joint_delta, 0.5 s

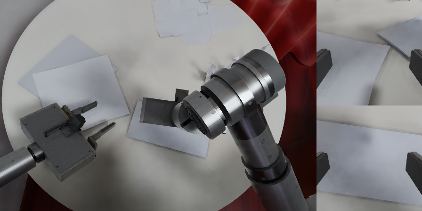R joints 131 -89 -121 -97 12 117 43, 427 -164 78, 32 -4 -95, -17 -99 -2, 64. L joints 83 93 -59 -83 140 -29 -137, 442 14 47, 59 -72 -38, -78 -63 -1, 64. Camera 246 -83 615, 36 -7 -93, -5 -100 6

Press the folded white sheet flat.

R442636549301593522418516 L499503497486518485480516
